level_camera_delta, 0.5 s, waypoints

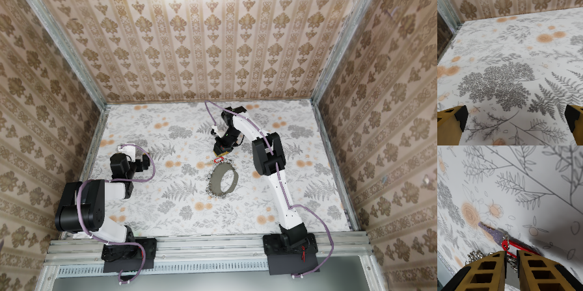R -10 944 540, -46 83 -31, 71 55 44, 12. L -386 900 519, -11 45 89, 99 10 7, 93. Camera 973, -1 85 53, 100 1 0

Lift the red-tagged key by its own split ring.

R495502496500497501499 L500500500
